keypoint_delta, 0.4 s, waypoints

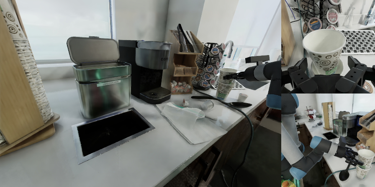R 551 167 647, -3 41 91, 99 -12 8, 85. Camera 324, 2 42 91, 100 -5 0

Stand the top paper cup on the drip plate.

R495521532497501500506499501
